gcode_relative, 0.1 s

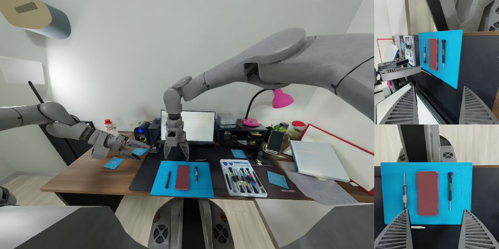R 205 78 140, 0 0 -100, 5 100 0, 109. L 218 270 158, 21 -76 -62, 0 64 -77, 97. Base. Camera -242 23 573, 89 0 -46, 0 -100 0

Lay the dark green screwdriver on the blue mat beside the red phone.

T1 G91 G1 X-0.8 Y0.4 Z0.6 A0.0 B0.0 C0.0 S110.2
T2 G91 G1 X0.0 Y0.0 Z0.0 A0.0 B0.0 C0.0 S98.2
